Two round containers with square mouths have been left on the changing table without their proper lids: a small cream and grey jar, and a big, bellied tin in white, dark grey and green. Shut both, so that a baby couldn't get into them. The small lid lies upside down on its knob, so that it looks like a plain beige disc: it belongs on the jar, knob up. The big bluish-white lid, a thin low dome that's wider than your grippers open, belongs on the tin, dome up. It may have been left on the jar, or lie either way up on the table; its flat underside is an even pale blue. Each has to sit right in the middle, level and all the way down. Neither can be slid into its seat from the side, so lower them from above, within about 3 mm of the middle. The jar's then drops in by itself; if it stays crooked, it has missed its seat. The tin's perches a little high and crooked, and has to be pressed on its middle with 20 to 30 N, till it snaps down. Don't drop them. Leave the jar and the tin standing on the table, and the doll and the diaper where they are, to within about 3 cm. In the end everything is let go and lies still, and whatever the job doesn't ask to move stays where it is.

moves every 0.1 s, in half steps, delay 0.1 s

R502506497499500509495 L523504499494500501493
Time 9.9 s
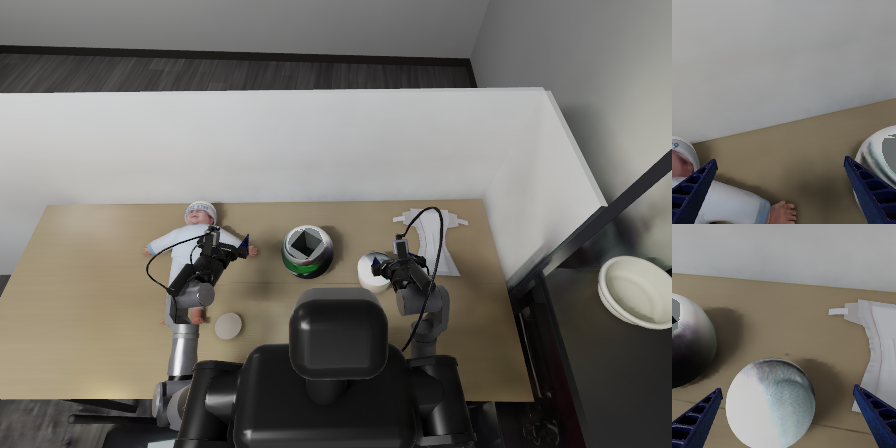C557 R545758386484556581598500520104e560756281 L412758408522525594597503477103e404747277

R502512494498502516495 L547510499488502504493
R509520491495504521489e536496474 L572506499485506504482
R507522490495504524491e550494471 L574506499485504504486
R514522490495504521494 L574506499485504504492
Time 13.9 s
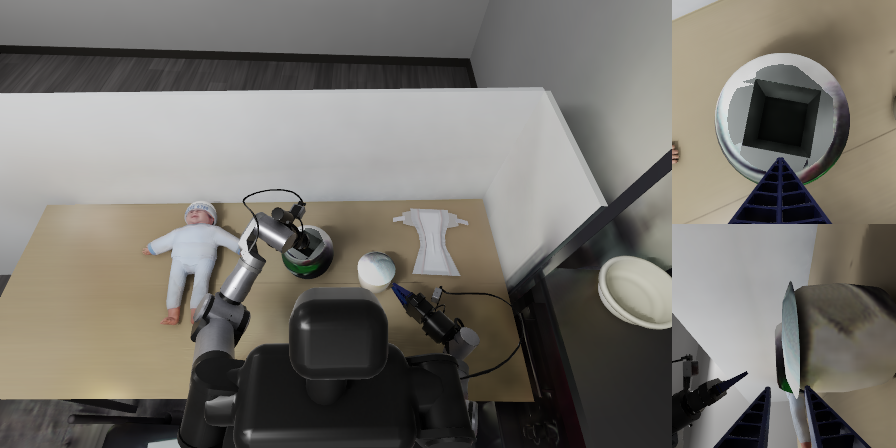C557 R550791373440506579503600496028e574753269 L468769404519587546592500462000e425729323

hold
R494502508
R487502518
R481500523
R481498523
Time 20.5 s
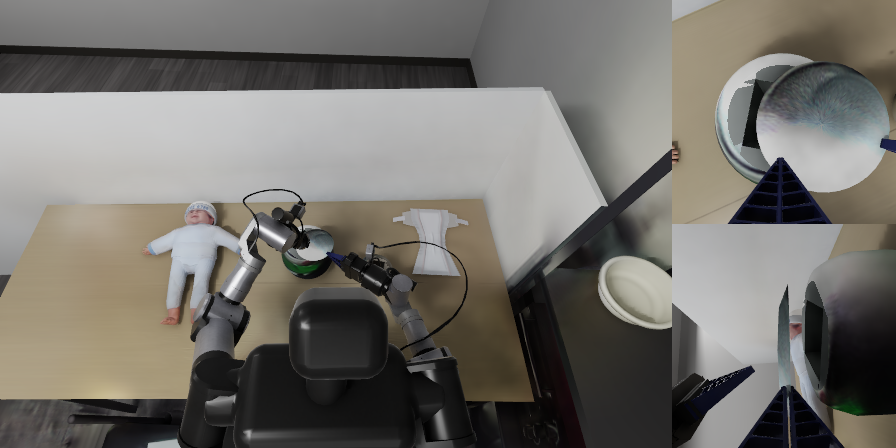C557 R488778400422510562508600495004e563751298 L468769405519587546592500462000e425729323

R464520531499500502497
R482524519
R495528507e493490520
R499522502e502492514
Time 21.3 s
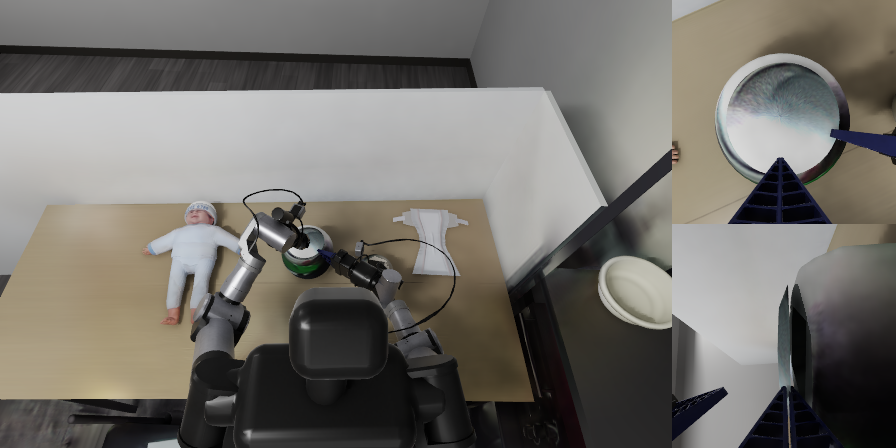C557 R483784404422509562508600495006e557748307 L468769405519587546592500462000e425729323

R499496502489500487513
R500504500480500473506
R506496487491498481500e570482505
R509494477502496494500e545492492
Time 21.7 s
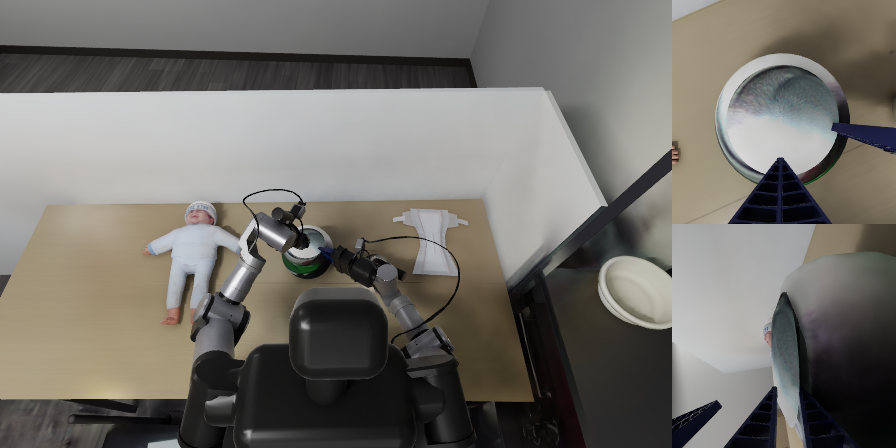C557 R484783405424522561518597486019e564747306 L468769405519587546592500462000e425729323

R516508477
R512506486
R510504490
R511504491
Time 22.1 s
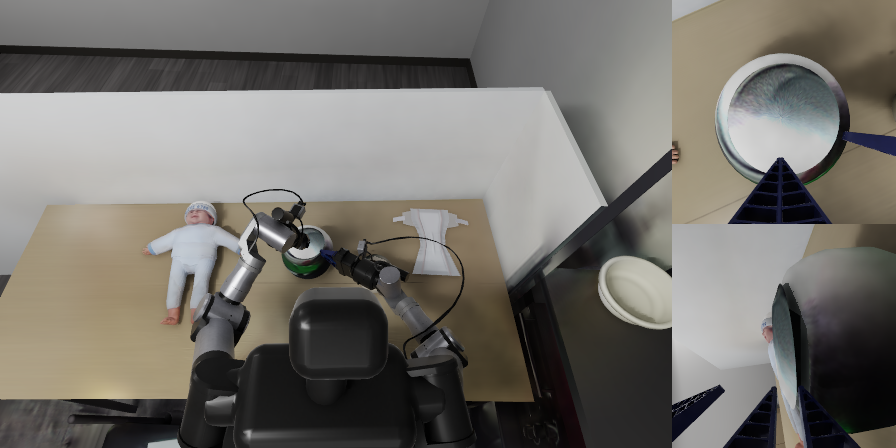C557 R486783402424523561518597486019e570746305 L468769405519587546592500462000e425729323

R514504490
R511504491
R511504491
R511504491
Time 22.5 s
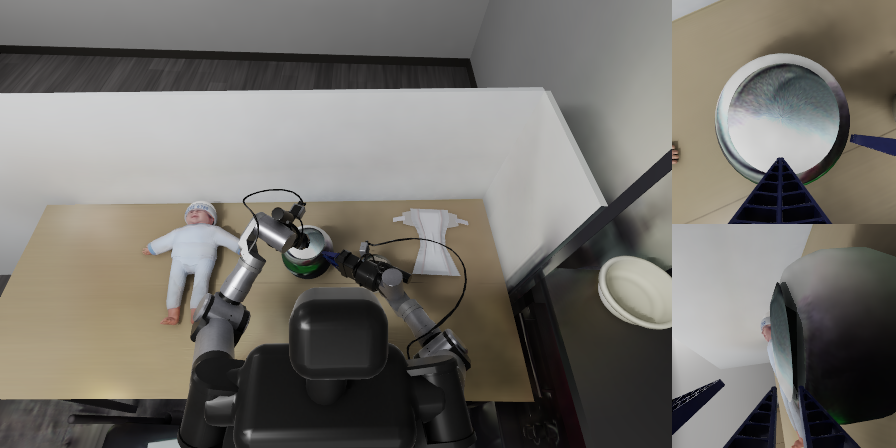C557 R488784400424523561518597486019e571746303 L468769405519587546592500462000e425729323

R510502493
R507502497
R506502499
R503502500
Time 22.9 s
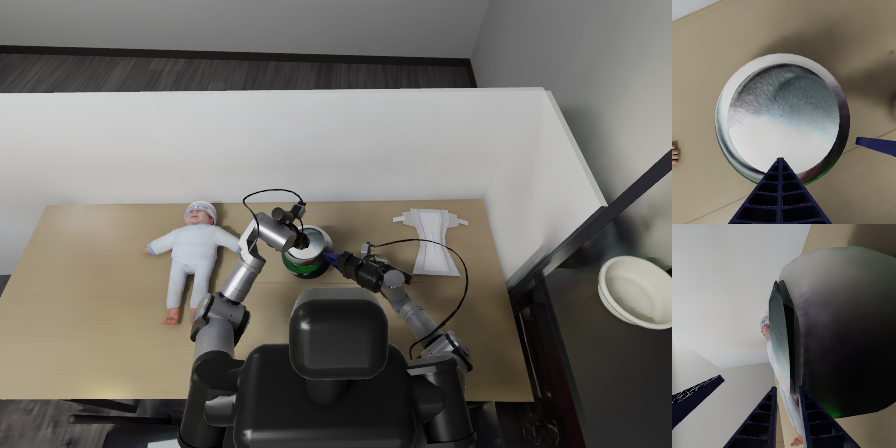C557 R490784399424523561519597486019e572746302 L468769405519587546592500462000e425729324

R503502500
hold
R503504500
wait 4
L505516511
L509530521
L515544528
L515544530
L514542525
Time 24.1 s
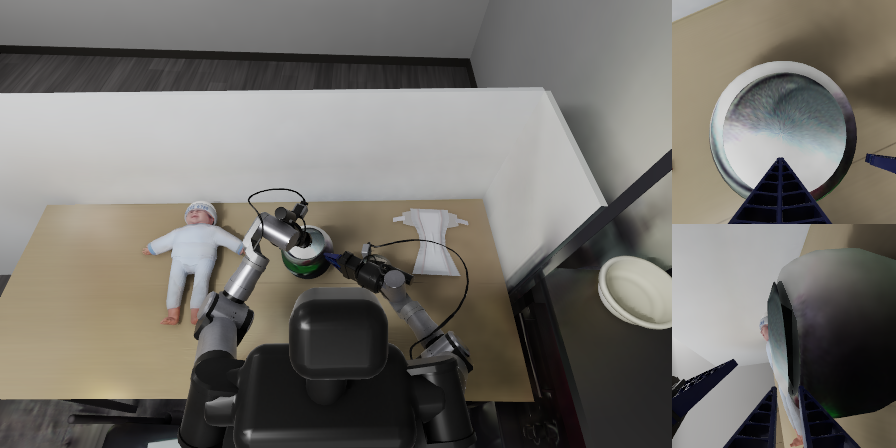C557 R490784399424523561519597486019e573746302 L471776410519587546592500462000e428729324

L508528516
L506524509
L504522508
L505524506
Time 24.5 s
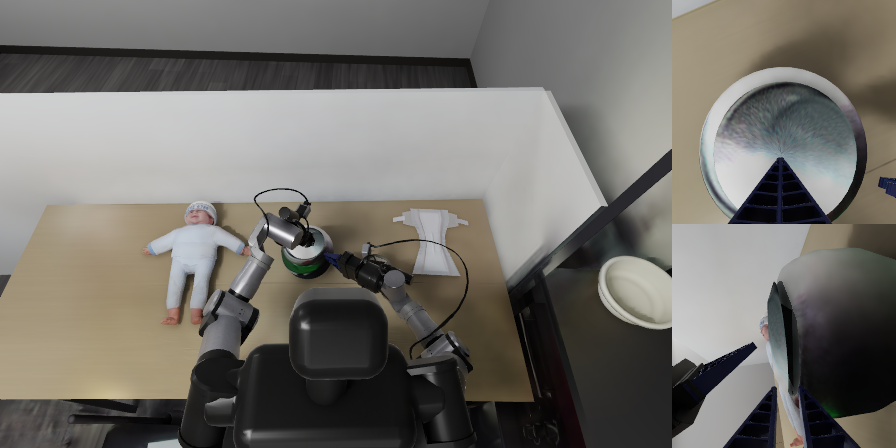C557 R490784399424523561519597486019e572746302 L472782413519587546593500462000e431728325

L502512504
L503510500
L503512500
L501516498e493500500
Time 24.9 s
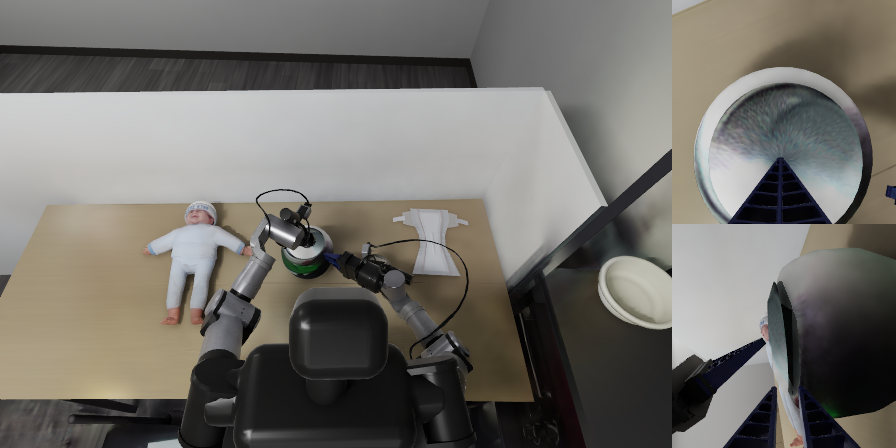C557 R490784399424523561519597486019e572746302 L472783414519587546593500462000e432728326

L500518497e491500499
L495520497
L496520495
L496518492
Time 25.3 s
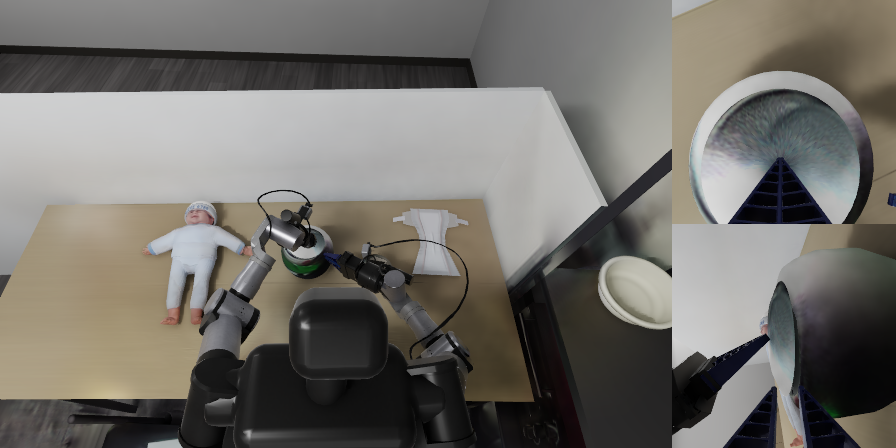C557 R490784399424523561519597486019e572746302 L473785415520586547592500462000e431728326

L495518489
L497512493
L497510493
L497510493
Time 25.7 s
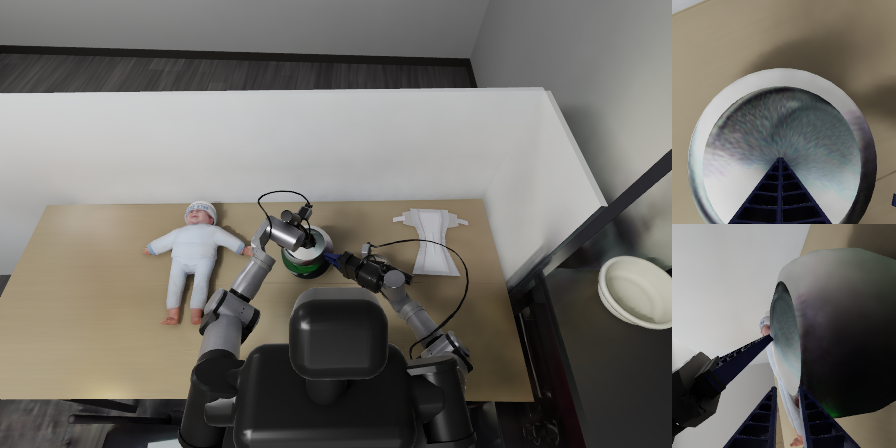C557 R490784399424523561519597486019e572746302 L472786415519586547592500462000e431729325

L499510492
L497510493
L497510493
L497510493
L497510493
L497510493
L497510493
L497510493
L495486489500500500540
L494464484500500500540
L478462472501496498540
L465472460503494500540
L460488457502494501540
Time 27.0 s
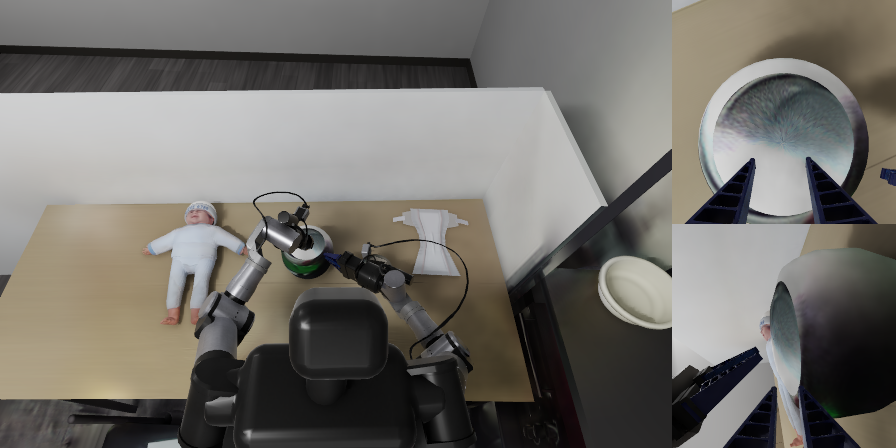C557 R490784399424523561519597486019e572746302 L469781409518587546593500463049e427730323

L463498459503494500540
L457510457501492498530
L455520453501492498516
L458518455501492498505
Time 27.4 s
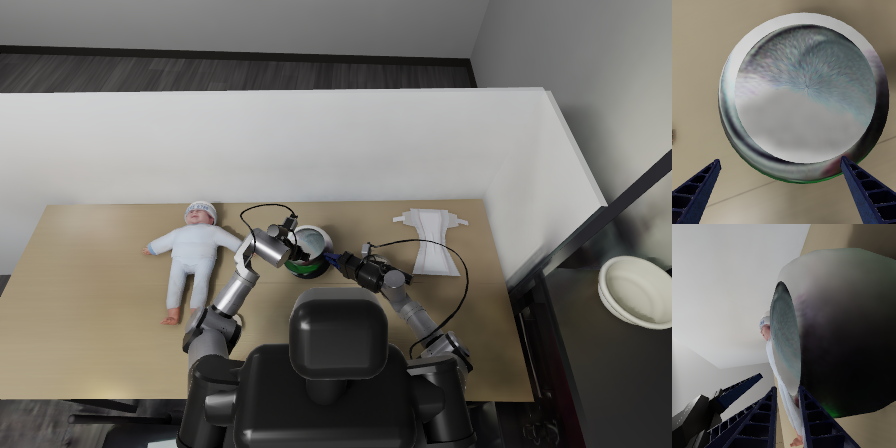C557 R490784399424523561519597486019e572746302 L459784398515587547595500469102e417736314

L456520454501492498500
L455518456503492500500
L455518456503492500500
L456518454501492498500
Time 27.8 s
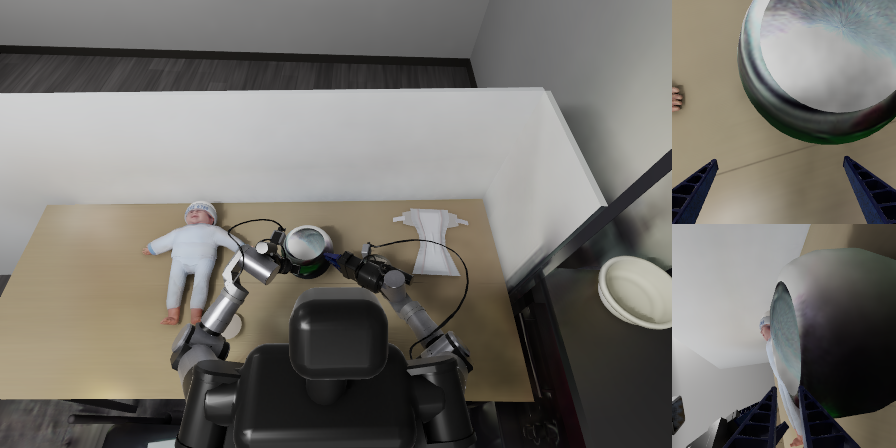C557 R490784399424523561519597486019e572746302 L450789388513587548597500475102e410740303

L455518456500492500500
L455518456502490501500
L455518456503490500500
L458518455501492498500
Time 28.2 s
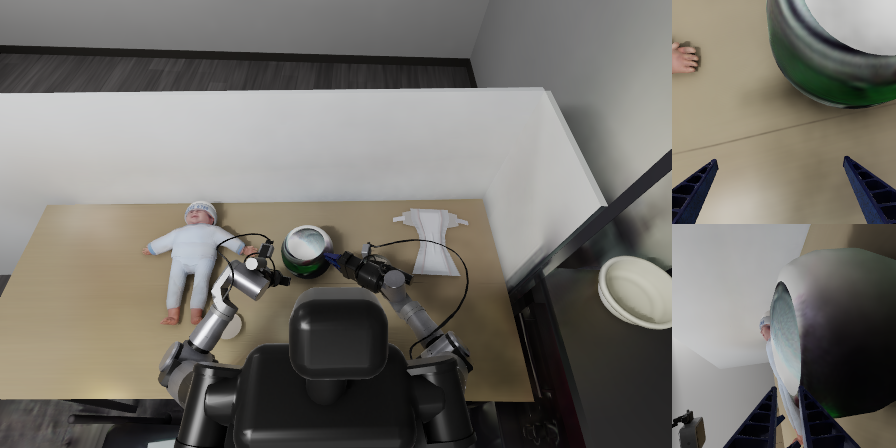C557 R490784399424523561519597486019e572746302 L441794379509587549598500481102e404743291

L455518456503490500500
L454518455503488500500
L456518454500490500500
L455518456500490500500
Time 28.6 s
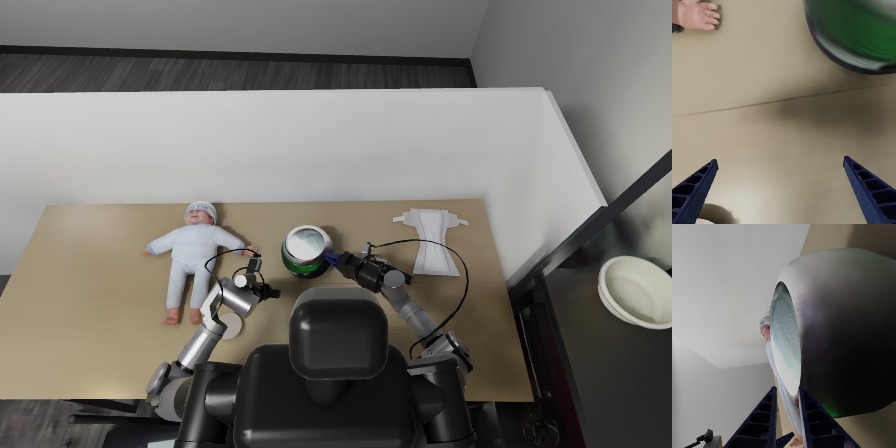C557 R490784399424523561519597486019e572746302 L433798370506587549599500487102e400743280

L454520455503490500500
L454520455503490500500
L454518455500488500500
L454518455500486500500
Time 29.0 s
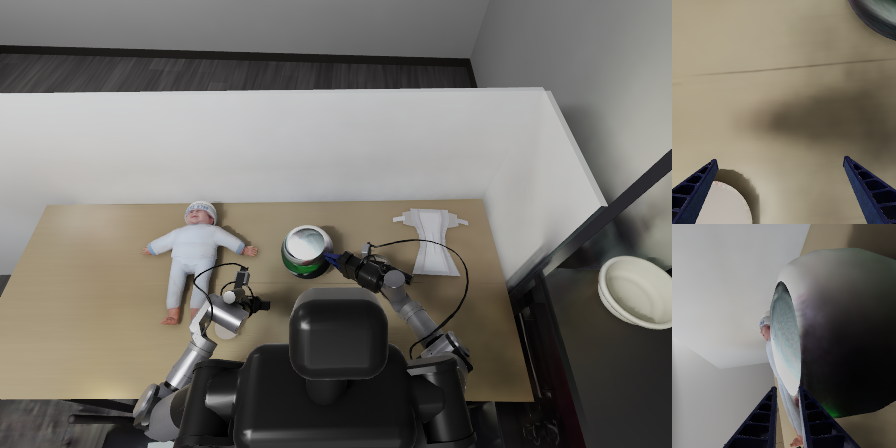C557 R490784399424523561519597486019e572746302 L423803360503587550600500495102e397742268

L455518456502488501500
L455520456502486501500
L456518459503486500500
L461516462501488498500
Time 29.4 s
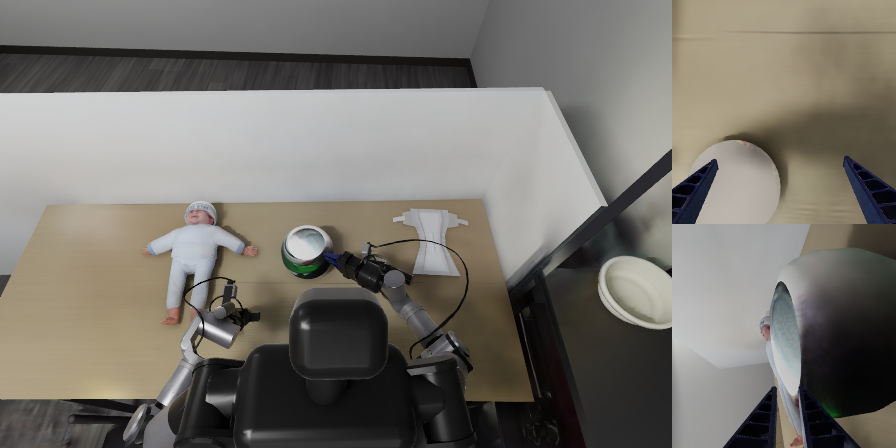C557 R490784399424523561519597486019e572746302 L413808349497587550600500505102e396740256

L472510473500490500500
L478506482500490500500
L482504484503490500500
L480504486503490500500
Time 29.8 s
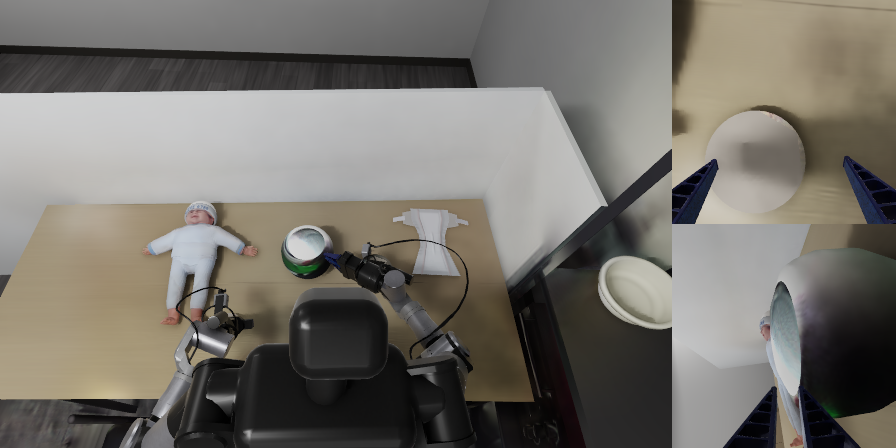C557 R490784399424523561519597486019e572746302 L408811344493587549599501513102e397738250

L486504488501492498500
L489502495503494500500
L489502495502494501500
L490502493500494500500
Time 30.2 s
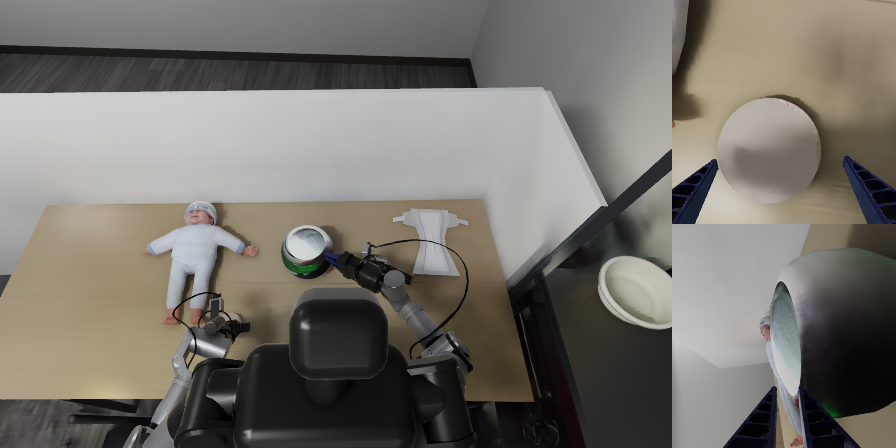C557 R490784399424523561519597486019e572746302 L405812341491587549598500517102e398738246

L490500493500494500500
L489502492503494500500
L492500497
L496498502
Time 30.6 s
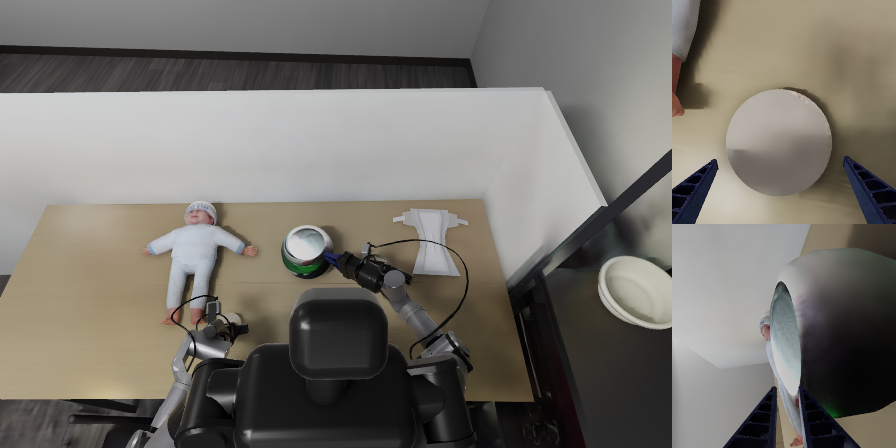C557 R490784399424523561519597486019e572746302 L404813339490587548598500520102e399738245

L498496506
L501496506
L501494506
L501494506
L499496504
hold
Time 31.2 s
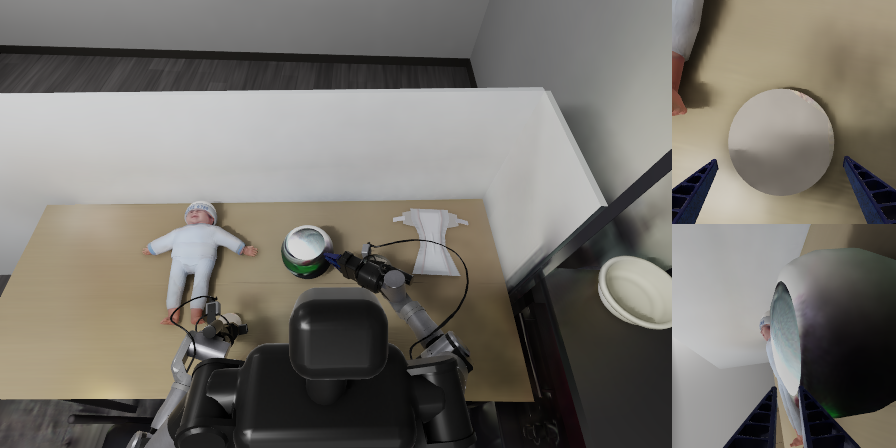C557 R490784399424523561519597486019e572746302 L403813339489587549598500521102e399738245

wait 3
L500510507
L498520513
L499526512
L500516507
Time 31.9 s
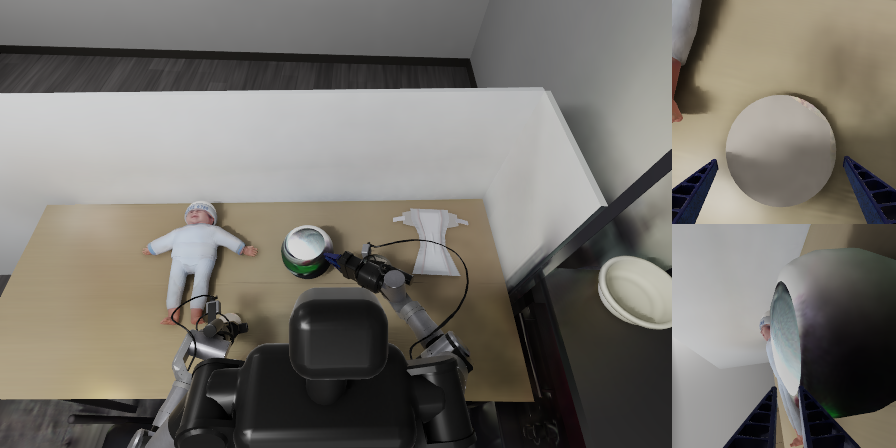C557 R490784399424523561519597486019e572746302 L403815341489586549598500521102e400739246

L499512504
L500514507
L500516507
L500514507
